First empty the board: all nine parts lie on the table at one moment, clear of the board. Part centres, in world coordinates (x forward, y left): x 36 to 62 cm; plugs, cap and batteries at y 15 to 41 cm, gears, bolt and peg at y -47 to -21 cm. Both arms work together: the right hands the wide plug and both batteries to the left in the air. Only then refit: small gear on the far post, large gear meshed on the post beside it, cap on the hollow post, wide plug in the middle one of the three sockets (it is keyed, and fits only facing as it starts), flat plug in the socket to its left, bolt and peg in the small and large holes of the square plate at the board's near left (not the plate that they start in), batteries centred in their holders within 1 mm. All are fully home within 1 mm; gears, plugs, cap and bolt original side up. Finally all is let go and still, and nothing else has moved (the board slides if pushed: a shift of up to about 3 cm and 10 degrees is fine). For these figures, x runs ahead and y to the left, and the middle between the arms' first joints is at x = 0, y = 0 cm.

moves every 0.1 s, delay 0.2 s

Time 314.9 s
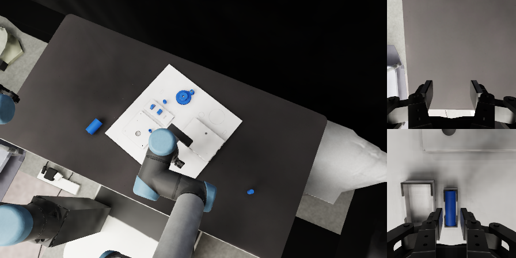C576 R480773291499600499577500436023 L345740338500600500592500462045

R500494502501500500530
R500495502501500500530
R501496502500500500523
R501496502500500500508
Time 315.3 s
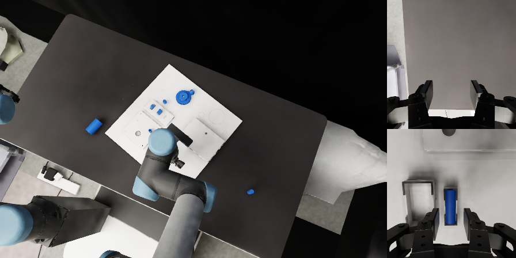C576 R480772291499600500577500436045 L345740338500600500592500462045

R501497502
R500498501
R500499501
hold
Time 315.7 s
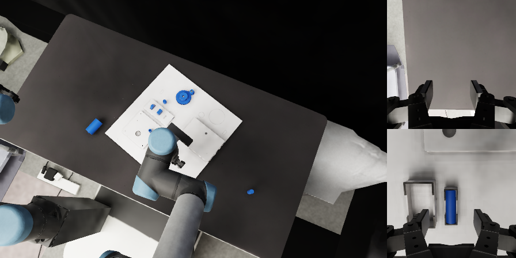C576 R481771292499600500577500436053 L345740338500600500592500462045

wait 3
R494500505
R479497521
R454495542
R421493562
R385494576
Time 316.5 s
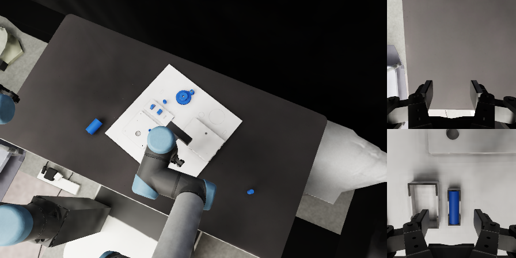C576 R478770295500600500577500436053 L345740338500600500592500462045

R400496562
R375498560
R405500540
R382502537
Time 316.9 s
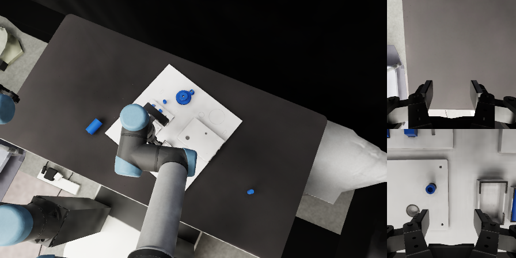C576 R455768312500600500577500436053 L345740338500600500592500462045

R368505530
R392505521
R391507514
R413506507
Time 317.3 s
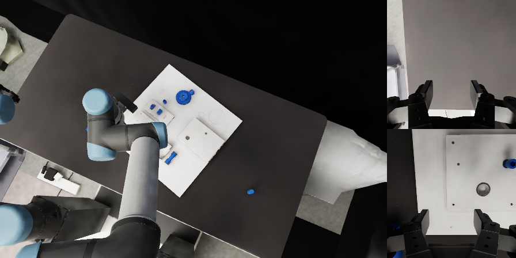C576 R427768321499600500577501436053 L345740338500600500592500462045

R438506503
R460505501
R478504499
R489504499
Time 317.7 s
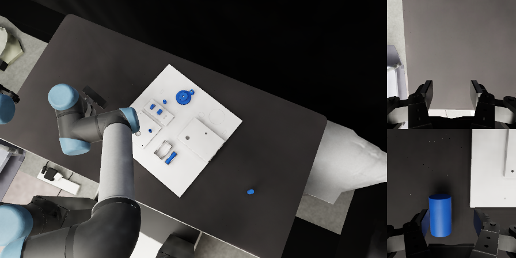C576 R408769323499600500577501436053 L345740338500600500592500462045

R495503499
R497503499
R499503499
R499502499
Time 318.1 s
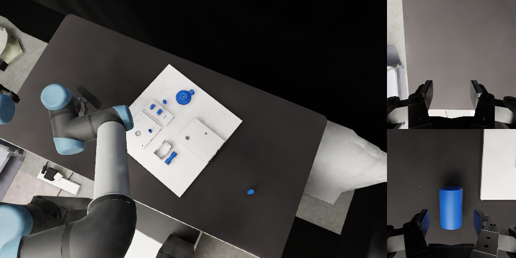C576 R405769323499600500577501436053 L345740338500600500592500462045

hold
hold
hold
hold
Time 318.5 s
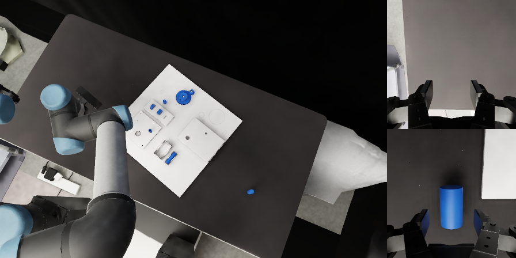C576 R405770323499600500577500436053 L345740338500600500592500462045

hold
R501508500
R501523500
R501531500
R501529500
R501521500
R501513499
R501507499
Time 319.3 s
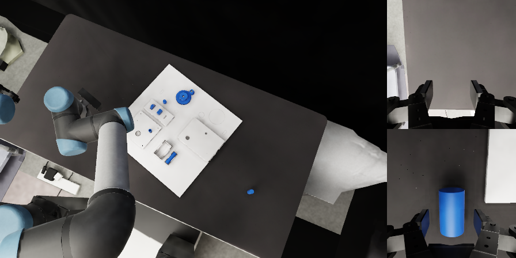C576 R405776323499600500577500436053 L345740338500600500592500462045

R501504499
R501503499
R501502500
hold
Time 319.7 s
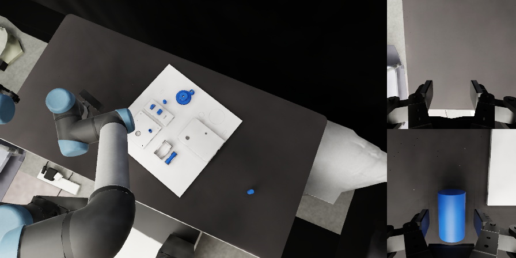C576 R405777323499600500577500436053 L345740338500600500592500462045

hold
hold
hold
R500500500500500500460
R500500500500500500460
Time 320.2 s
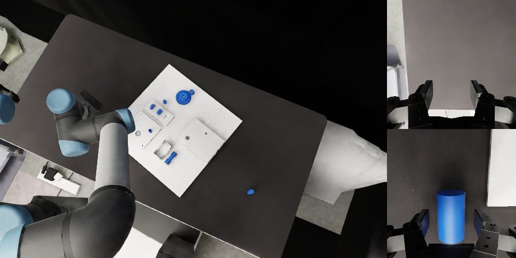C576 R405778323499600500577500436053 L345740338500600500592500462045

R499500500500500500460
hold
R500500500500500500460
R500500500500500500469
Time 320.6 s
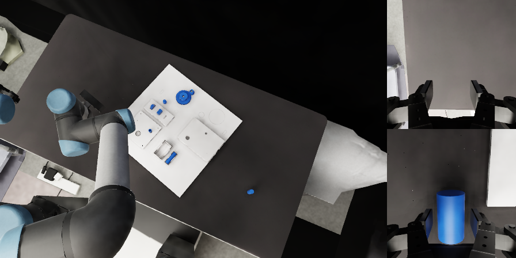C576 R405778323499600500577500436031 L345740338500600500592500462045

R500494500500500500469
R500488500500500500469
R500482500
R499476500
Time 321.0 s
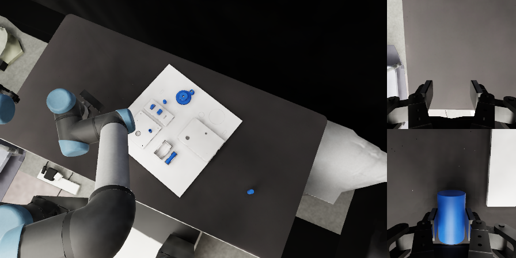C576 R405778322500600499577500436031 L345740338500600500592500462045

R499473501
R499475501
R499481501
R499486501
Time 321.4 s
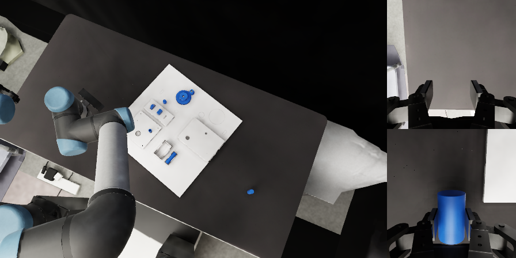C576 R405773322500600499577500436031 L345740338500600500592500462045

R499490501
R499492502
R499494502
R499495502
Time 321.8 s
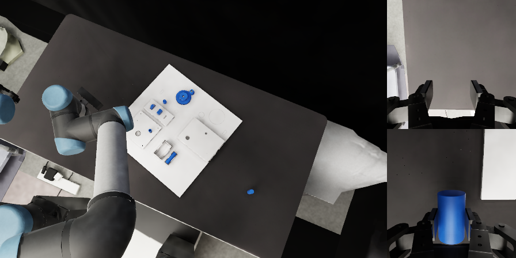C576 R405771322500600499577500436031 L345740338500600500592500462045

R499496501
R500498500
hold
hold
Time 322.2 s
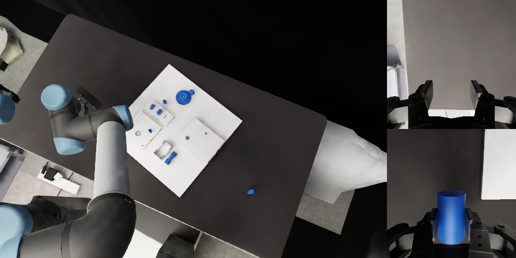C576 R405770323499600500577500436031 L345740338500600500592500462045

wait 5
R511500500
R541498499
R583495494
R625492484
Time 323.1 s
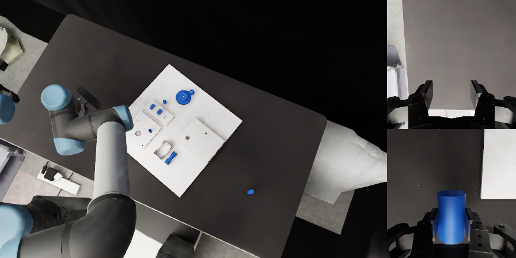C576 R407770322499600500577500436031 L345740338500600500592500462045

R610493484
R628493470
R635496455
R608497460
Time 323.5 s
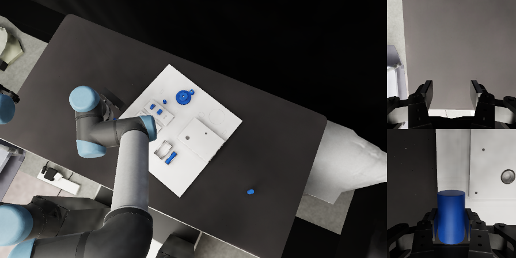C576 R432768319499600499577500436031 L345740338500600500592500462045

R608499450
R594501447
R577502452
R554502464
